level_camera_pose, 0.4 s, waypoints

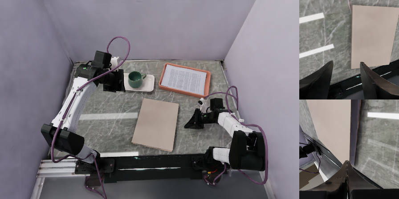R 214 875 380, -71 66 24, 66 75 -9, 0. L -147 680 489, 32 83 46, 95 -26 -19, 50. Camera 957, 1 85 53, 100 -1 0
R553719345429566524566575491000 L463670372532583546595474481050

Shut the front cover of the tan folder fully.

R553719338425565514563576485000 L463672372531584544595474482050
